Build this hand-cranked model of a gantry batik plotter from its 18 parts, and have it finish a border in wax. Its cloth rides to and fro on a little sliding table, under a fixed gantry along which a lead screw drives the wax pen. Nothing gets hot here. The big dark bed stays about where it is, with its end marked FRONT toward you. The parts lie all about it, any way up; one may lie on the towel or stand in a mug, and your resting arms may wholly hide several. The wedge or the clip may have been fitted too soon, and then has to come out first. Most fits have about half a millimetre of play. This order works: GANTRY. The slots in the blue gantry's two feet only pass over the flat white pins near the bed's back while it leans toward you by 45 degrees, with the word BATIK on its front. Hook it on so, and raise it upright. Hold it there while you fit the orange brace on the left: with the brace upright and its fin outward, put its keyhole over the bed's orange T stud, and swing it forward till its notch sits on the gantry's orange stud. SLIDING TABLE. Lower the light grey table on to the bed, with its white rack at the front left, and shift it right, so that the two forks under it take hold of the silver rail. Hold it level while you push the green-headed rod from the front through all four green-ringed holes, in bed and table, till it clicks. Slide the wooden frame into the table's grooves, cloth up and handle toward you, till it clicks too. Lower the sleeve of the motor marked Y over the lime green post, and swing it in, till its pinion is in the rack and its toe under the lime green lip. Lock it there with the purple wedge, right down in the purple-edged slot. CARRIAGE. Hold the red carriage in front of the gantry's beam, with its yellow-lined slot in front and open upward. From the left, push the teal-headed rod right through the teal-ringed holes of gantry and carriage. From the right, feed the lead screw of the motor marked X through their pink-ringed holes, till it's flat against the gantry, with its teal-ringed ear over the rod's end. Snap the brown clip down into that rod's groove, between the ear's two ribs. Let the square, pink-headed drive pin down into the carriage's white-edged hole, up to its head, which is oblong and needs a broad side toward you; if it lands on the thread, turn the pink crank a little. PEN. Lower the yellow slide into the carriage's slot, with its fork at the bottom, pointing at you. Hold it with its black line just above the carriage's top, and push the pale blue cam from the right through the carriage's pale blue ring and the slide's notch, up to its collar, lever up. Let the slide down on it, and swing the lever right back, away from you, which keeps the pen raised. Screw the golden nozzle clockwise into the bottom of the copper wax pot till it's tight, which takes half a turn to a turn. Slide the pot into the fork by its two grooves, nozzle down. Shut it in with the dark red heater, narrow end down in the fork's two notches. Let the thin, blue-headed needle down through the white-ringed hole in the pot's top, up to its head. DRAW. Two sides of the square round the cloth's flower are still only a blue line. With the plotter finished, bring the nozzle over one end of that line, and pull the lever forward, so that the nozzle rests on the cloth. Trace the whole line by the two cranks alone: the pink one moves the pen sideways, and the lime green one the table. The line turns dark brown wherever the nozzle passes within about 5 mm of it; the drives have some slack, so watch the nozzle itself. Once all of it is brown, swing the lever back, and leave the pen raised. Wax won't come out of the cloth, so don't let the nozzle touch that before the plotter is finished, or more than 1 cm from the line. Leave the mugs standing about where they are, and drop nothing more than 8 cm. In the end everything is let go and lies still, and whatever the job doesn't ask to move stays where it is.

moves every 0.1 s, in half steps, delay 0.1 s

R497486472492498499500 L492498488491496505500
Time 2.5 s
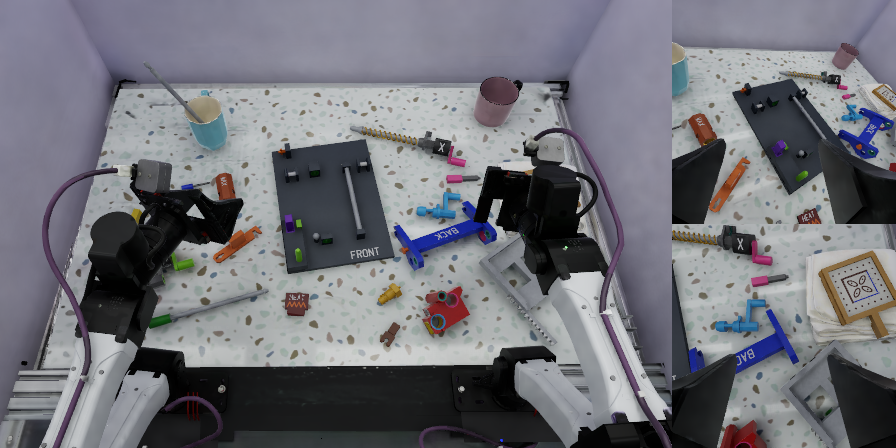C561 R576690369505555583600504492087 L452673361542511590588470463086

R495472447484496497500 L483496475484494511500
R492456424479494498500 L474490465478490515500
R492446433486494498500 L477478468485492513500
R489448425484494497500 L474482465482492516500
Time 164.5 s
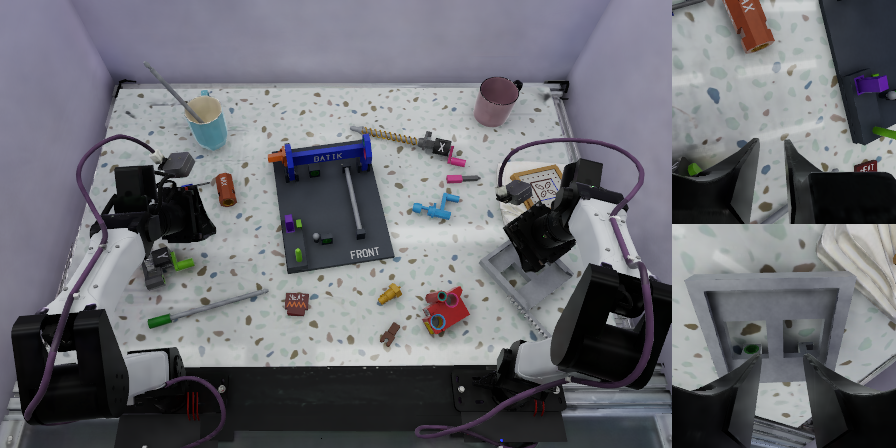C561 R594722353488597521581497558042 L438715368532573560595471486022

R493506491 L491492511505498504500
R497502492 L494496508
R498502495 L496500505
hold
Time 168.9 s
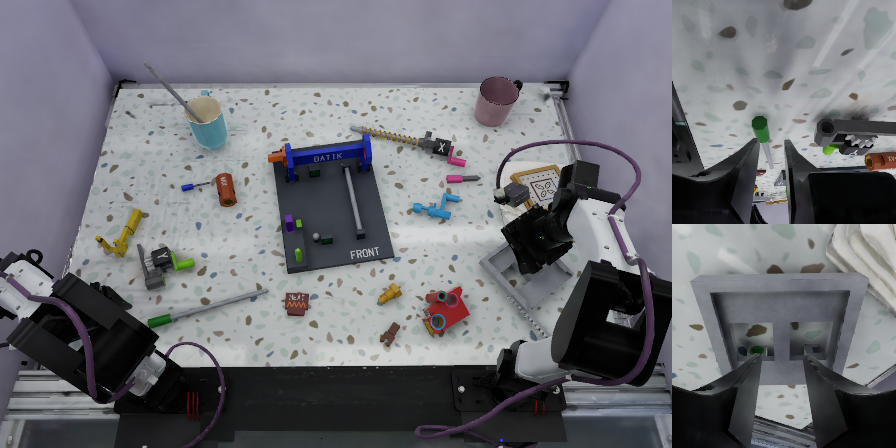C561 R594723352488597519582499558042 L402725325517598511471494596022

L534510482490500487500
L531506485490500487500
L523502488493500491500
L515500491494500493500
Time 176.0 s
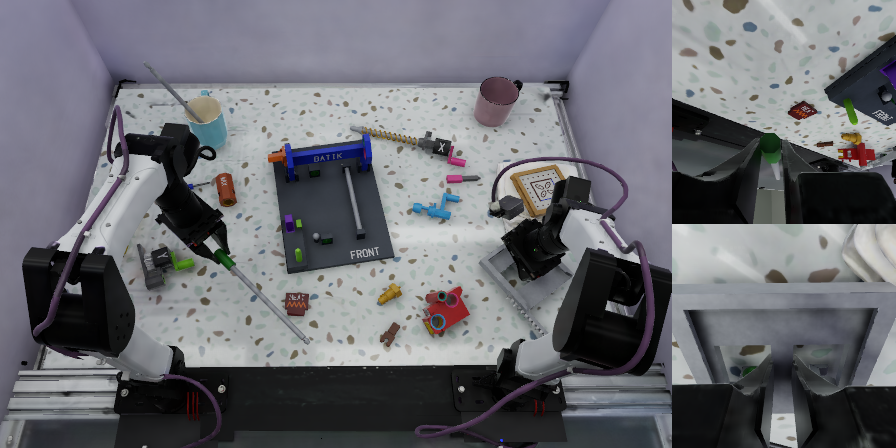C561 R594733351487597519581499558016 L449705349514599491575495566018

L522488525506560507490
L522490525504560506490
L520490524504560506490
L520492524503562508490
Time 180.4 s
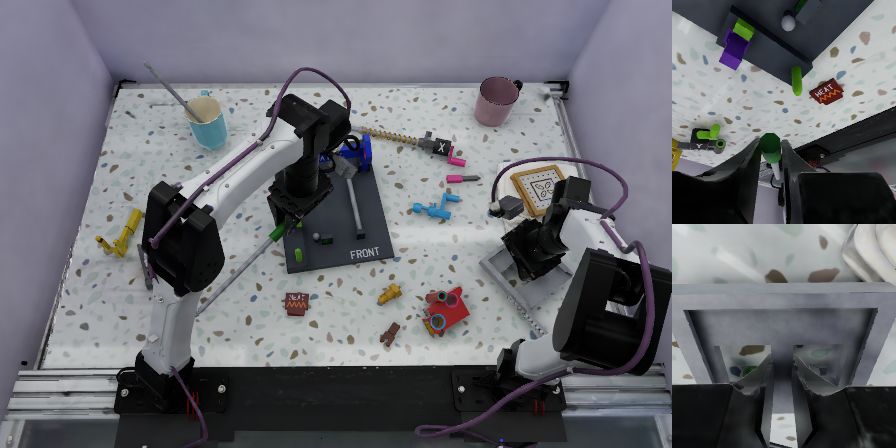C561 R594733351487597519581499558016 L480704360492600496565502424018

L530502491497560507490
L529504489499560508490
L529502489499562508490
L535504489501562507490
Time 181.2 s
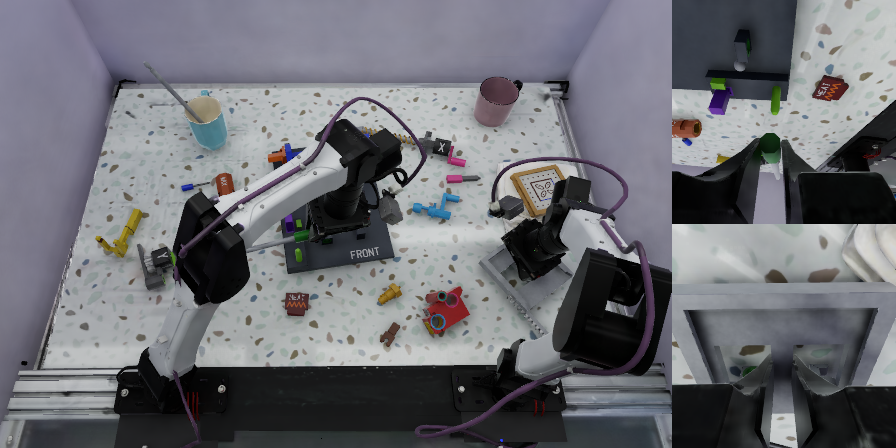C561 R594733351487597519581499558016 L492706357488599503513505401018

R493500482492500503490 L534520478501560507490
R495472487495506502490 L532514477502556505490
R495442496499510502490 L529512478503552503490
R497426503502514501490 L523504482504542502490
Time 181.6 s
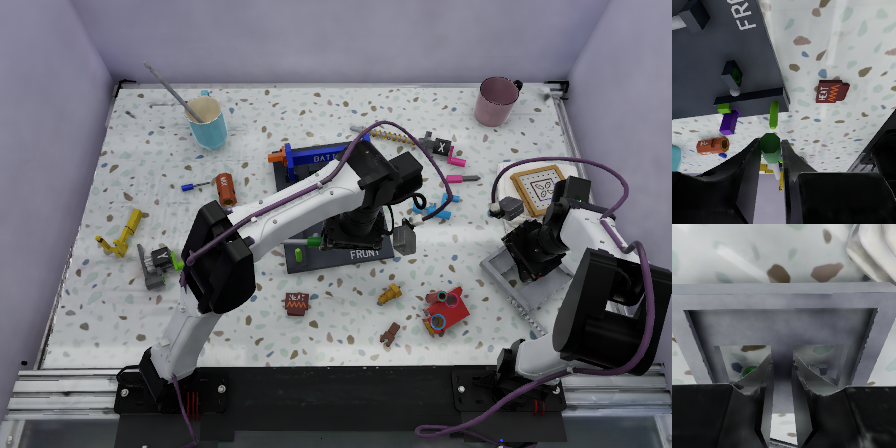C561 R594731350488598516581501558016 L498708352487599506485505401018

R477418514506516501490 L521502481504540502490
R454422515504518500490 L520500478506540502490
R436434511502518501490 L519500476506540502490
R423446512498518504490 L519500471504540500490
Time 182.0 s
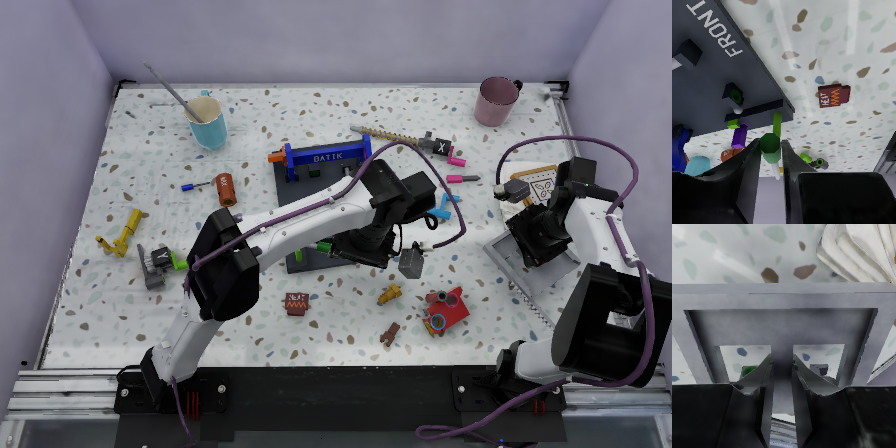C561 R591720354491598520584496555016 L502711349486599509467504406018

R419454515498522504490 L521496472505540498490
R418460519498524504490 L518492473505538498490
R413464523500524504490 L520492469506538496490
R413470523499524506490 L519494467506538496490
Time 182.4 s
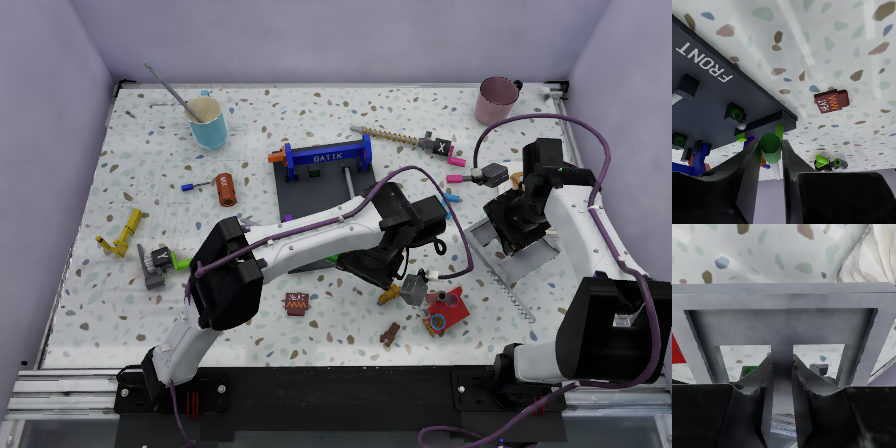C561 R579713358492597521586496551016 L505713344487598512450504413018

R413474523498524506490 L517496466505540498490
R439482515498522504490 L512492477506528496490
R437484519500522504490 L512492477506528496490
R431486518500522504490 L509496474506530496490
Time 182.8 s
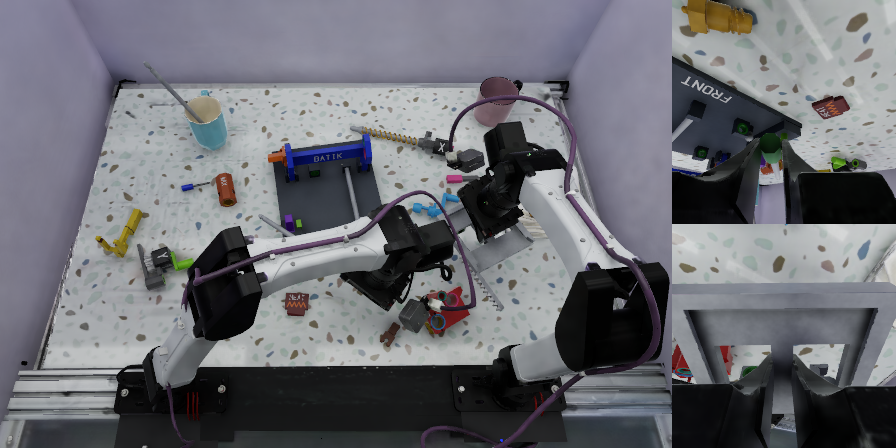C561 R567710361493598521589497545016 L508715339489598514436504423018

R415482524500520504490 L510498463507536499490
R404482530502518505490 L511502455507538499490
R407484529502520505490 L513502451506538496490
R409486528501522503490 L511504455506538496490
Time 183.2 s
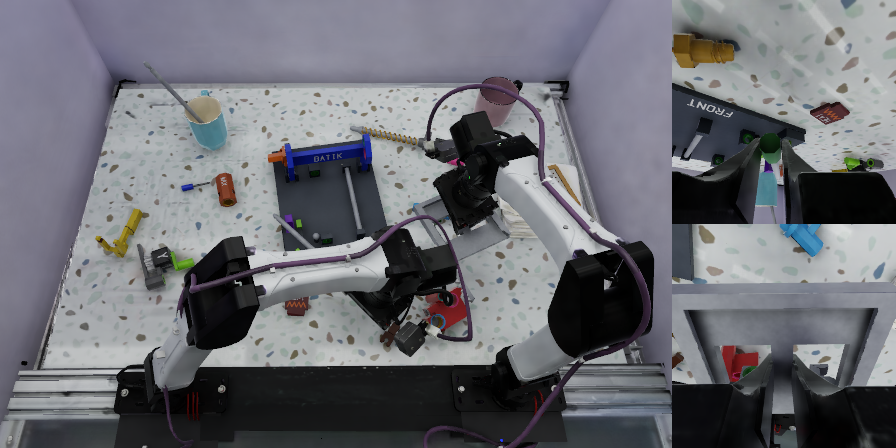C561 R554708366493597521591498542016 L510717332489598517425503434018

R410488526501524503490 L507506453506538496490
R407490527501524503490 L510508448505538493490
R411490524501522503490 L512512442503538493490
R411494524501522503490 L509516439503538493490
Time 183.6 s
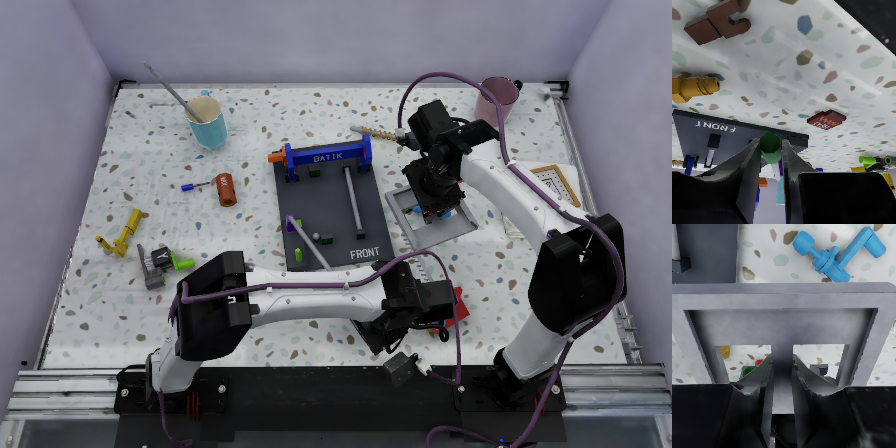C561 R539707371494597522593497536016 L510721323491597521413503451018

R411496524501522503490 L505520434503538493490
R412498523501522503490 L498520434502536494490
R411500524501522503490 L495520432504538495490
R411502524501520503490 L493522431504538495490
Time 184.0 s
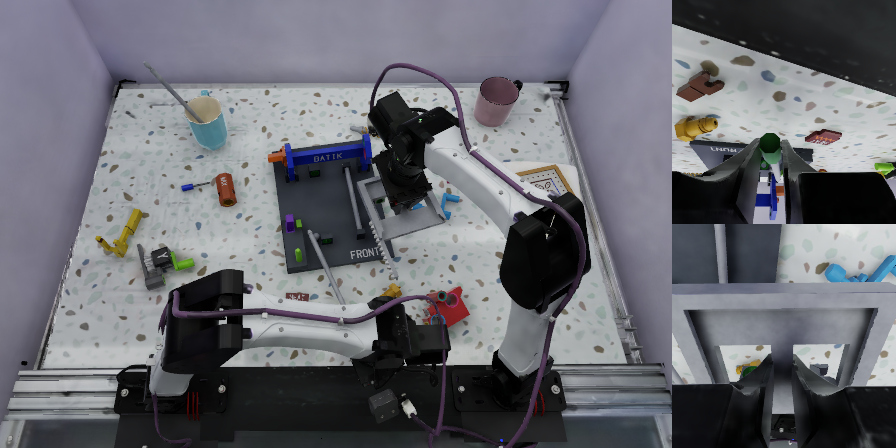C561 R527707375495597522595498531016 L509725313494597522406502466018

R413504523501520503490 L488524432504538495490
R414510522501520503490 L487520464503526497490
R415514520501520503490 L489514500503516497490
R422516518501518503490 L491508525503508497490
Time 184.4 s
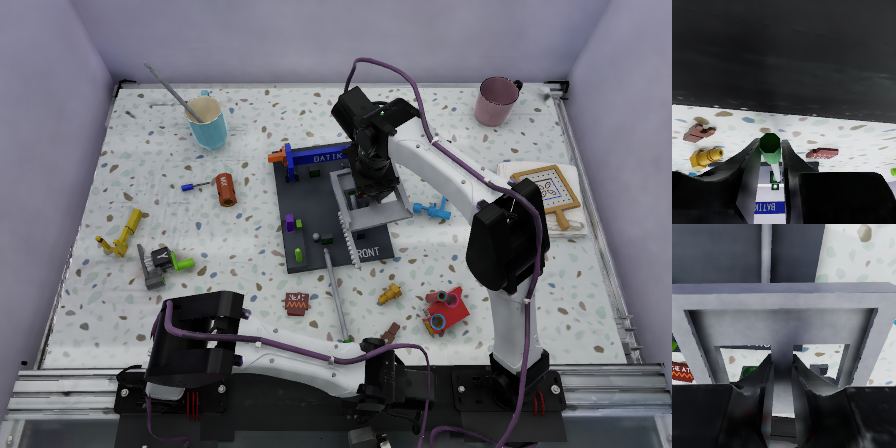C561 R513709380496597523597499525016 L507730304496597523402500482018

R423522521502516505490 L492502527503504497490
R428524521502512505490 L494496519
R432524521504510506490 L495492511502502494490
R437520519506510507490 L494492508
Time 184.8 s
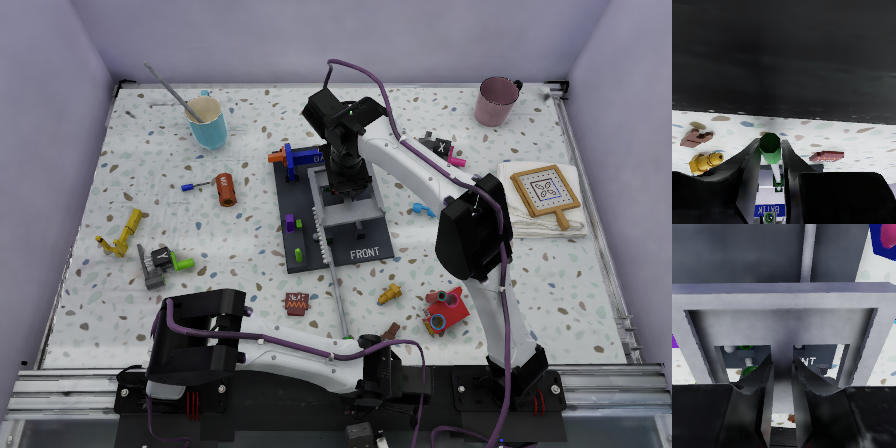C561 R502714385495597524598500521016 L507731306497597523401501483018

R457512509505508504490 L492492508
R473512501503506503490 L492492508
R486514498502506501490 L496496505503500499490
R493518497 L497500503
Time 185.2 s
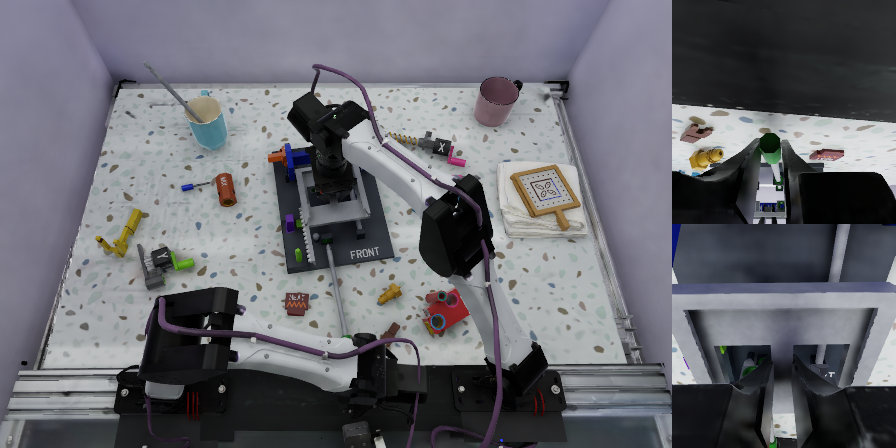C561 R497717386494597524598501519016 L506730307499597524401503484018

R493524497500504500490 L496504500
R492530494 L496504500
R492528494498504499490 L496506500
R492530494 L496506498500500504490
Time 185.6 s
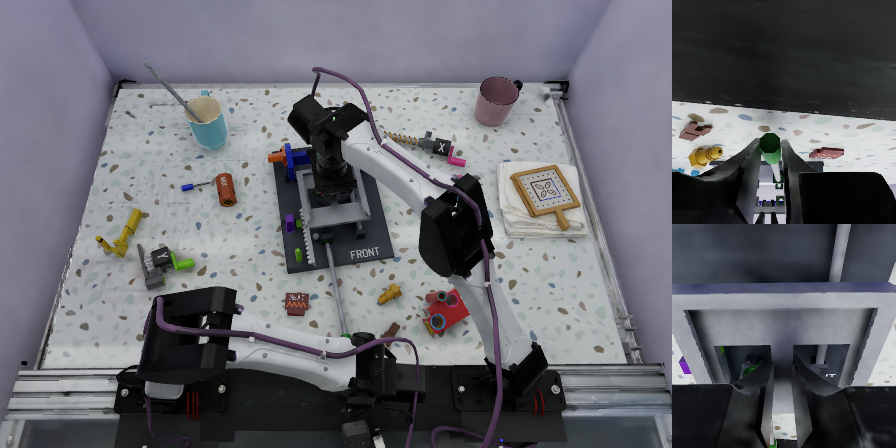C561 R498719385496597523598500519016 L506730307498597525401503484018

R492528494 L496504498
R492526494 L496504498
R491520496 L496504498
R488510497 L496504498
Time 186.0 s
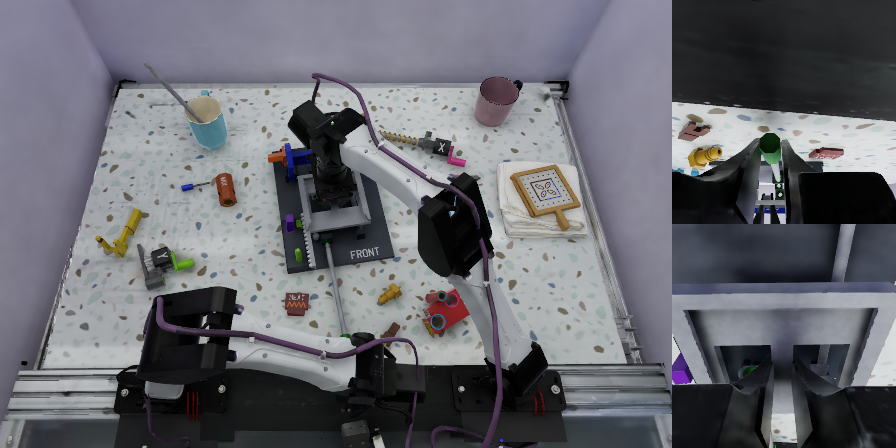C561 R498722385497598522598499519016 L506730307498597525401502484018

R488506497 L496504498
R489506495 L496504498
R491506496 L498504499
R491506496 L498504499
